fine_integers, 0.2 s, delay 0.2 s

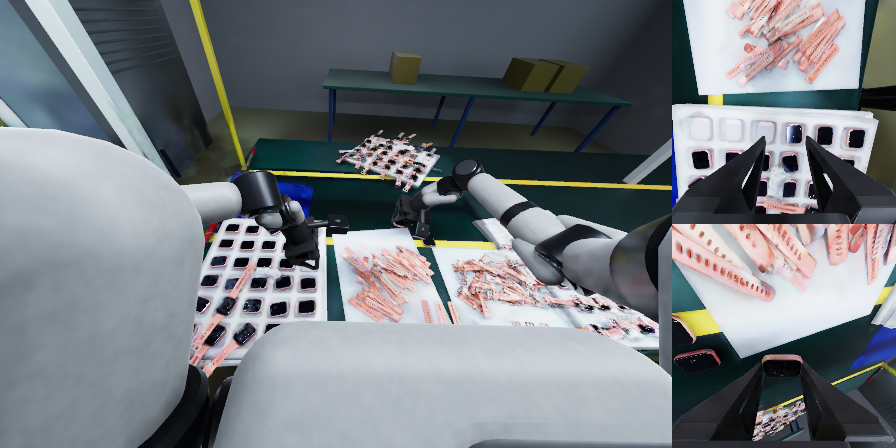R 578 -172 67, 21 32 -93, 1 95 33, 43. L 373 98 128, 1 -32 -95, -99 -11 2, 49. Base. Camera 60 56 567, 70 -2 -71, 1 -100 4
57841,-17222,6746,621,28983,4845,4295,37303,9770,12846,21507,-19252,3309,4947,0,0,0

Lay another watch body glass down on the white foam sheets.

59059,-18357,5639,444,29230,2735,3244,35690,10362,12122,22323,-19881,1790,4996,-5,7,5
